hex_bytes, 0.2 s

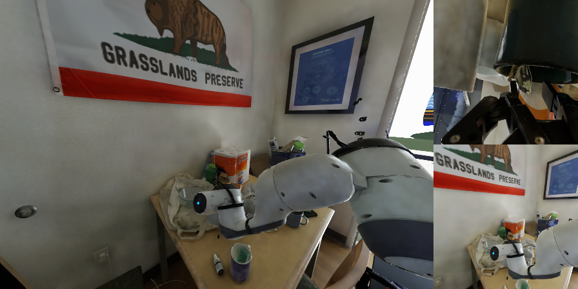R 100 481 671, 46 50 73, -88 15 45, 37. Camera 591, 0 22 98, 100 -2 0

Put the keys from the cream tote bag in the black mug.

7DE7EA7838068107F994C
